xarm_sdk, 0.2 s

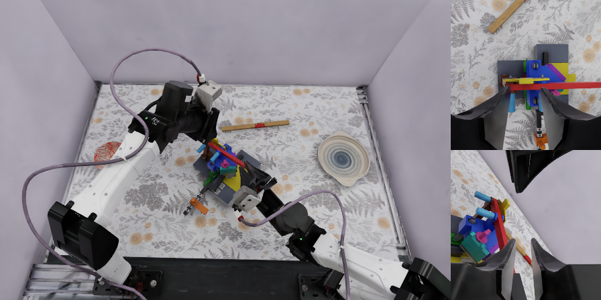R 286 -31 239, 75 66 8, 44 -58 69, 18. L 406 69 236, 52 -53 -67, -61 -78 14, 37. Camera -5 10 909, 46 2 -89, 2 -100 0
right.set_servo_cartesian([286.4, -30.7, 239.0, 83.5, -46.2, 136.0])
right.set_gripper_position(163)
left.set_servo_cartesian([405.8, 69.2, 236.4, 168.0, -46.5, -29.4])
left.set_gripper_position(339)

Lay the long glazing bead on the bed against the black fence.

right.set_servo_cartesian([280.1, -39.4, 264.8, 78.7, -36.0, 141.7])
right.set_gripper_position(162)
left.set_servo_cartesian([419.0, 74.3, 229.0, 166.6, -42.0, -33.8])
left.set_gripper_position(347)
